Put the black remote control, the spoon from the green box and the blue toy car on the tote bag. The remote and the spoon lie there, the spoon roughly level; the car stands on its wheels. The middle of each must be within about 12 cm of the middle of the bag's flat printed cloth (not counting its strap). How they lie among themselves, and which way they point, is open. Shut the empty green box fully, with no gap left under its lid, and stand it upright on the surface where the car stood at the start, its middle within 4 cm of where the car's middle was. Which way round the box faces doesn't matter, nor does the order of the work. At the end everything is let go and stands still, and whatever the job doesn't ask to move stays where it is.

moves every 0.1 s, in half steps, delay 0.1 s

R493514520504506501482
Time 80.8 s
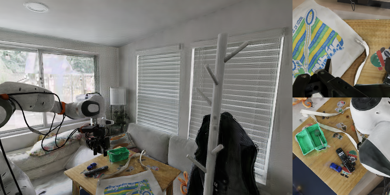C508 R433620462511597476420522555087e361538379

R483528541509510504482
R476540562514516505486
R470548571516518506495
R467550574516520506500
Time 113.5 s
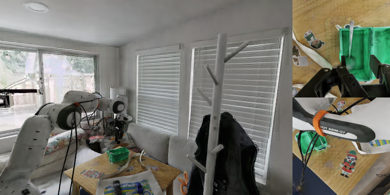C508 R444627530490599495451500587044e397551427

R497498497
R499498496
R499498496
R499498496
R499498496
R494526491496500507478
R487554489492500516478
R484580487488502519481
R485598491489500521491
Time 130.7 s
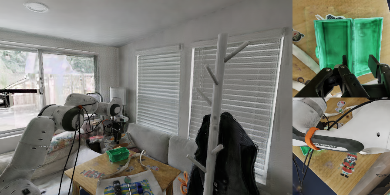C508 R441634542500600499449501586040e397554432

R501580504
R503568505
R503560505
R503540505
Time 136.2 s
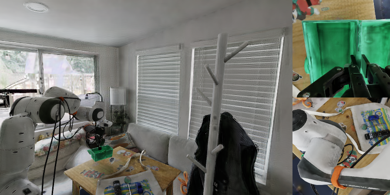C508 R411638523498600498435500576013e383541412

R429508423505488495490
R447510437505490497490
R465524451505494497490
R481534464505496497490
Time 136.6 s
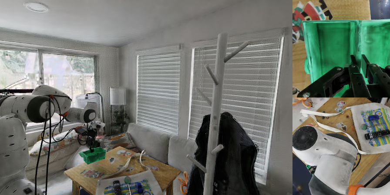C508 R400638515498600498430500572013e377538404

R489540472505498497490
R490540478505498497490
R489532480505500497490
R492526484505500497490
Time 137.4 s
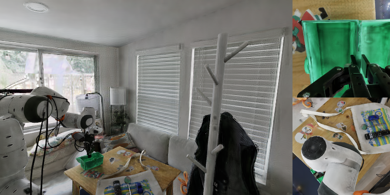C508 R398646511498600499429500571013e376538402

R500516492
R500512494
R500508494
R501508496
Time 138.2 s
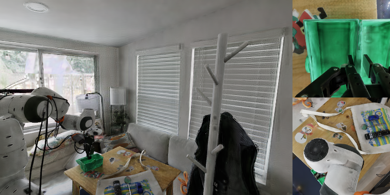C508 R398649511499600500429499570026e376538402

R502500493
R502496493
R505496495
R503498497
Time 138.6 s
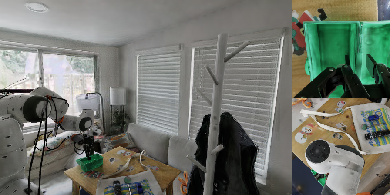C508 R397649510499600500429499570032e375538401

hold
hold
hold
hold
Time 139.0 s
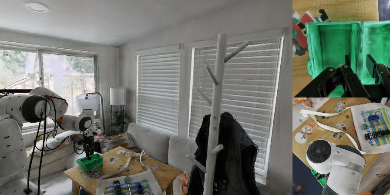C508 R398649510499600501430499571032e375538400

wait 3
R502472501
R502444501
R500434500489488499500
R499432496479476499500
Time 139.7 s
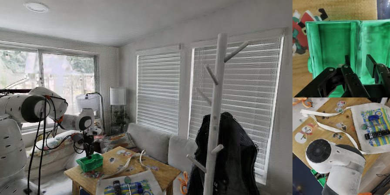C508 R398646510500600501430499571032e375538400

R497444497471464501500
R496458501466458502500
R494472508462454503500
R491482513460452504500
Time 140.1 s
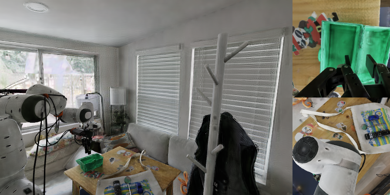C508 R397638508503599489421509561032e375538401

R485488516458452506500
R484490516458452506500
R480490517458452506500
R478492518458452506500
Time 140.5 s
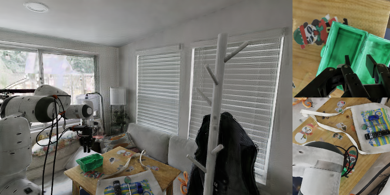C508 R396635507507596472410518540032e378540411

R474494519458452504500
R471496517458452504500
R471498517458452506500
R469498518458454506500
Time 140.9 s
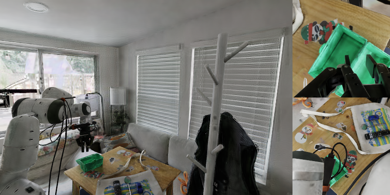C508 R392635507515589456404524515032e381545421

R471498517458454506500
R471498517458454506500
R469500518458454506500
R469500516458454504500
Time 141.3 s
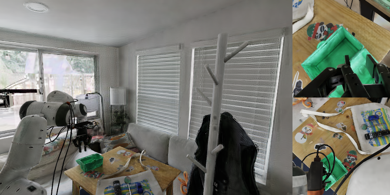C508 R389635507526580445403524490032e381550431

R467500516458454504500
R467500516456454505500
R467500516456454505500
R467500516456456507500
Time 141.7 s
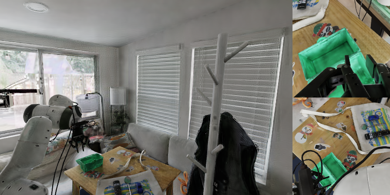C508 R385635507539568438409521465032e378556440

R467500515458458506500
R470498514462464505500
R474498513466468504500
R476498512468470504500
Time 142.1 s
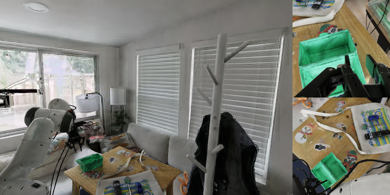C508 R381635508551557436418513445032e374562446

R476498510470472505500
R474498511468472504500
R480498509476478504500
R484498508483486504500
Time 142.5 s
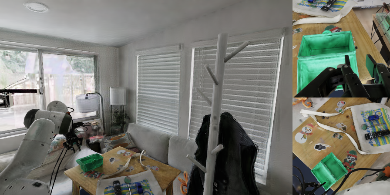C508 R379635509560550438426505433032e371565448

R489498507487494505500
R493494506491496504500
R493496506491498504500
R493496506492498502500
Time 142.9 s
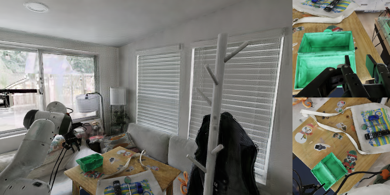C508 R378635509562549438428503430032e370566449

R493500506492498502500
R493502504
R497502503
hold
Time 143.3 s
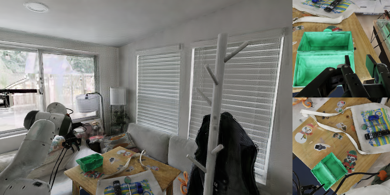C508 R377635509562547437429499430032e369568451

hold
R502496500
hold
hold
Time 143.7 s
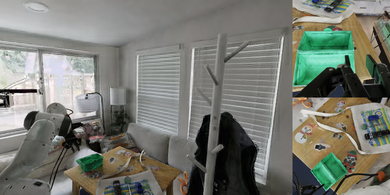C508 R377635510562547437429499430032e369569451

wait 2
R504516493491500490500
R507532488480500478500
R509550487472498472500
R506564490470498470500
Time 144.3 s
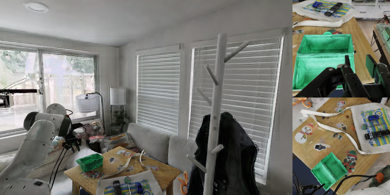C508 R378635508564541435429500430032e368571452

R503556495476500477500
R503546497486502487500
R506534499495502495500
R508524498
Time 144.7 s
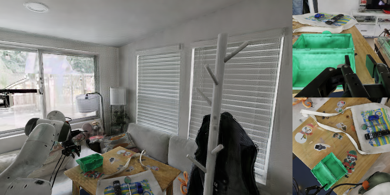C508 R379644506569524432430499428032e364579458

R506514499
R506516499
R505522497
R507528494
R509532494
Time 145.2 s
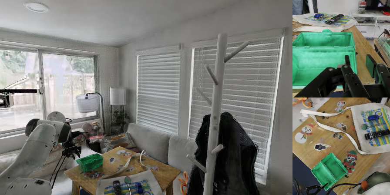C508 R379645506569523432430499429032e364580458

R510536491
R509534494
R507528494
R505522495506502500500
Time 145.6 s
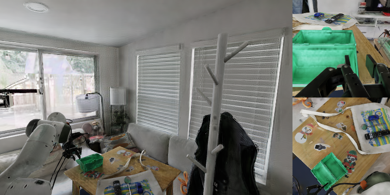C508 R380647506569523431430498429032e364581459

R505520495506502500500
R505520495506502500468
R502516493504502501468
R500510494502502501471
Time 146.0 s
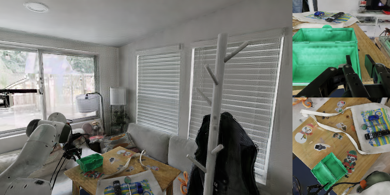C508 R381649506569523432430500429023e365581459

R497504495501502504481
R495500495501502504490
R495500495501502504495
R495500495500500502495
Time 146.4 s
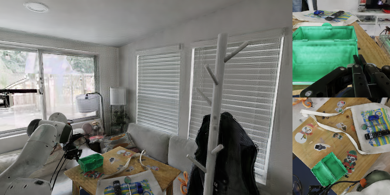C508 R381650506569524431429500429005e366581459

R495500497500500502495
hold
hold
hold
